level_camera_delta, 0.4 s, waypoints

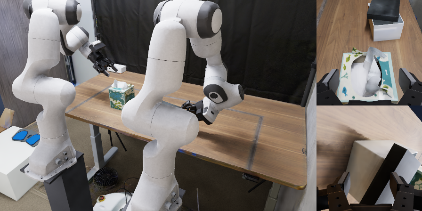R 131 671 1104, -69 60 41, -68 -73 -8, 50. L -272 549 1395, 73 60 -34, -44 2 -90, 74. Camera 764, 0 48 87, 100 0 0

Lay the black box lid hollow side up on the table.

R502494508494511516501 L496534509496501498499
